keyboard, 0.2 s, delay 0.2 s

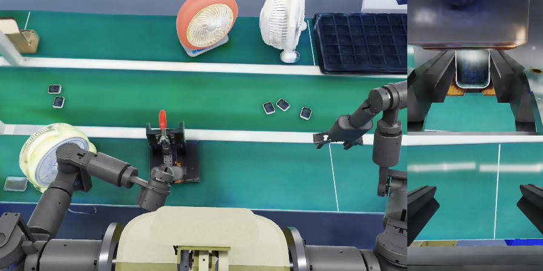R 443 1095 422, 1 100 2, 100 -1 -3, 78. L -98 1192 361, -2 95 32, 100 0 6, 36. Camera 1236, 1 92 39, 100 -1 0

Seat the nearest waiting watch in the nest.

L> z17
